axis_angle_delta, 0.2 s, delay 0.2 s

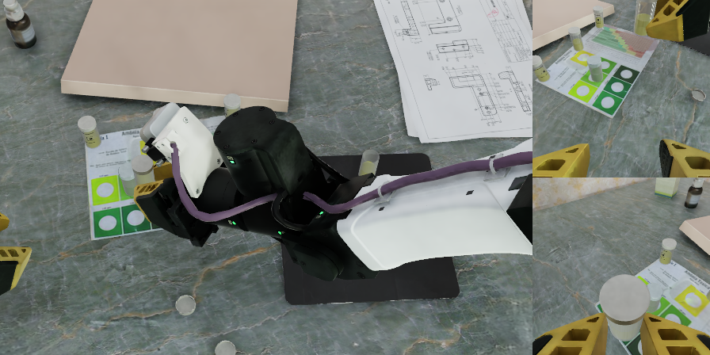R 275 118 110, 41 81 -41, 88 -47 -3, 20. L 207 255 113, 53 -69 -49, -79 -61 2, 43. Camera -112 2 711, 55 -1 -83, 0 -100 1

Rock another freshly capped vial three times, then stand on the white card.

right position: -0.1 5.6 -4.0; rotation: -0.88 0.15 -0.45 3.5; gripper: 0.0
left position: 0.0 0.0 0.0; rotation: -0.93 -0.24 -0.26 0.1; gripper: 4.3
